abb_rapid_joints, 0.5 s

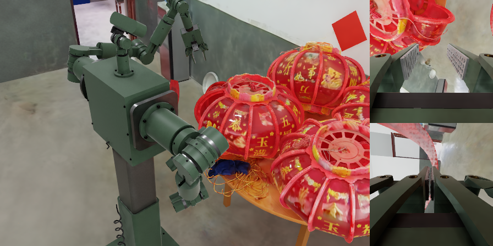R joints 112 -110 19 50 -20 6 -61, 402 265 271, 32 94 -15, 3 -17 -98, 2. L joints -165 -92 -76 77 -2 -126 -68, 650 272 557, 44 13 -89, -77 57 -30, 49. Torso joints 315. Base. Head 0 34. Camera -478 -973 1298, 53 64 -56, 77 -64 0
T_ROB_R: MoveAbsJ [111.5,-110.0,19.3,50.3,-20.5,5.7,-60.8], vmax, fine, tool0;
T_ROB_R: g_MoveTo 1.6;
T_ROB_L: MoveAbsJ [-164.6,-92.4,-75.5,76.5,-2.2,-125.7,-67.8], vmax, fine, tool0;
T_ROB_L: g_MoveTo 48.6;
Set_torso [315.2];
Set_base [0.0,0.0,0.0];
Set_head [0.0,33.7];

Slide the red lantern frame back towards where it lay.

T_ROB_R: MoveAbsJ [111.1,-109.8,17.7,51.4,-17.9,3.9,-56.8], vmax, fine, tool0;
T_ROB_R: g_MoveTo 0.0;
T_ROB_L: MoveAbsJ [-163.6,-96.9,-75.8,72.8,4.8,-120.5,-63.0], vmax, fine, tool0;
T_ROB_L: g_MoveTo 50.4;
Set_base [0.2,0.1,0.0];
